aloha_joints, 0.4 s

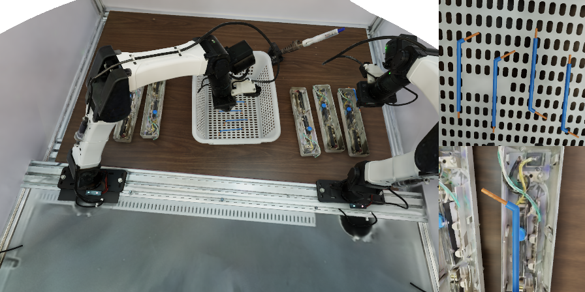R joints -7 80 58 -58 -3 -10, 262 -429 102, 17 2 -99, 4 -100 -1, 3. L joints -58 127 112 -65 3 23, 247 -6 81, 5 -17 -98, -99 -16 -2, 25. Camera -201 4 776, 40 1 -92, 5 -100 1
[-1.006, 2.222, 1.962, -1.136, 0.054, 0.400, 0.28, -0.127, 1.388, 1.009, -1.021, -0.047, -0.166, 0.03]

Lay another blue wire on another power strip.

[-1.023, 2.234, 1.972, -1.141, 0.082, 0.416, 0.26, -0.199, 1.379, 1.009, -0.986, -0.055, -0.204, 0.00]
